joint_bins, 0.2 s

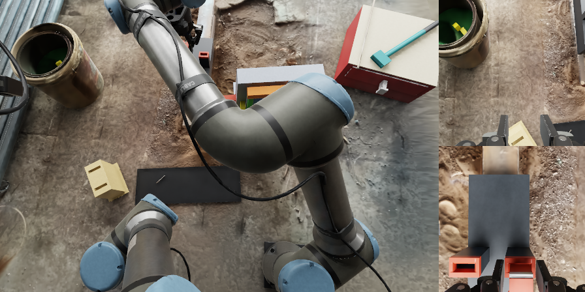R joints -53 -138 -43 -97 95 -143, 680 128 176, -17 0 -98, 1 100 0, 36. L joints -37 -63 -99 -96 76 51, 359 390 436, 34 0 -94, 0 -100 0, 35. Camera 159 -57 831, 27 6 -96, 8 -100 -4

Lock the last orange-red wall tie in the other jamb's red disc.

128 128 128 128 128 128 0 128 128 128 128 128 128 103
